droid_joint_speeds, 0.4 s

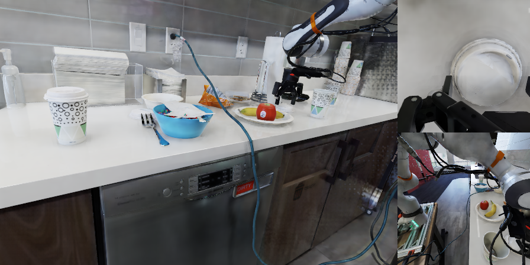R joints -32 36 0 -91 1 128 -1, 590 -368 22, 0 0 -100, 53 85 0, 89. Camera 254 735 247, 56 -75 -35, -78 -62 9

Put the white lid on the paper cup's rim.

[0.00, 0.02, 0.00, -0.02, 0.00, 0.04, 0.00, 0.00]
